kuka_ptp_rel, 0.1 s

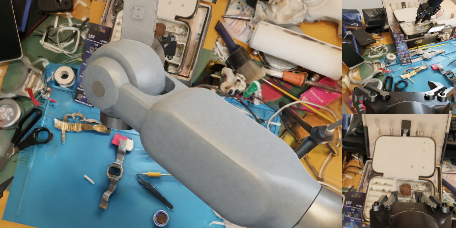R joints 21 86 -67 72 129 -17 63, 639 130 117, 59 10 -80, 18 -98 0, 34. L joints 108 -79 -73 -135 -14 34 45, 306 324 124, 79 -24 -57, -29 -96 0, 103. Camera 355 0 770, 21 7 -98, 34 -94 0

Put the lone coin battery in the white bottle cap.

R: PTP_REL {A1 0.20, A2 -0.36, A3 0.63, A4 1.02, A5 0.25, A6 -0.16, A7 0.96}
R: GRIP(33.6)
